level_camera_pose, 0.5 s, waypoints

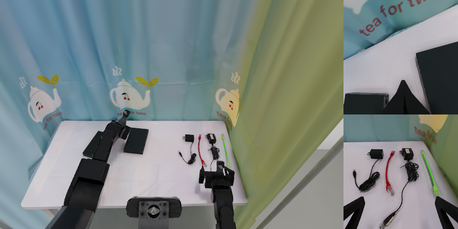R 212 820 499, 2 35 94, 100 0 -2, 99. L -241 836 738, 0 74 68, 92 27 -30, 0. Camera 901, 2 70 72, 100 -3 0
R553705375502535594600500498099 L440709435500574568592527470000

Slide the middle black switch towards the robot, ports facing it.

L442712433501575566591526469000
